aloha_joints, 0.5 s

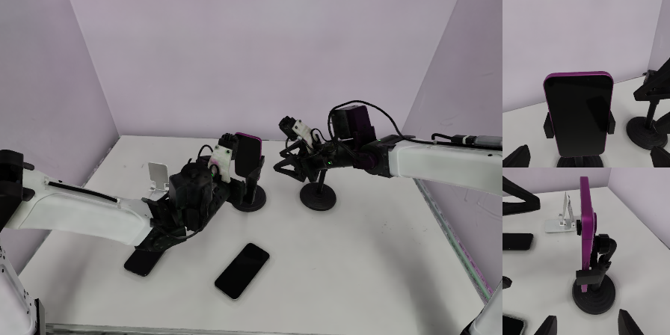R joints 32 100 73 -6 -30 -21, 377 -66 216, 36 81 -47, 93 -37 6, 48. L joints -57 100 52 42 -34 0, 344 39 230, 91 -40 -6, -40 -91 -7, 95. Camera -152 -2 645, 76 2 -65, 3 -100 1
[-0.990, 1.742, 0.914, 0.739, -0.590, 0.006, 1.00, 0.558, 1.738, 1.276, -0.099, -0.518, -0.373, 0.50]

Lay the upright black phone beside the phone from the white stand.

[-0.981, 1.734, 0.908, 0.803, -0.609, 0.015, 1.00, 0.558, 1.738, 1.275, -0.099, -0.518, -0.373, 0.50]
